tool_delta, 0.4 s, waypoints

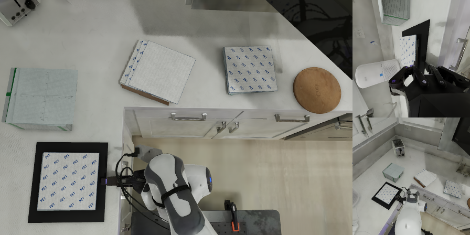R -160 954 13, -88 47 0, 47 88 -1, 30. Camera 990, 6 97 23, 100 -6 0

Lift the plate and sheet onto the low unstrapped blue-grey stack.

R504480535504501499500
